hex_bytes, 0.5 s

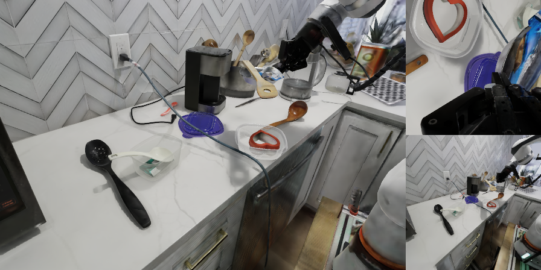R 254 219 754, -59 78 -19, -74 -62 -25, 3. Camera 462, 3 53 85, 100 -5 0

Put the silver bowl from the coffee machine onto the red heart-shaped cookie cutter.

92F71C8CD814922690FE8
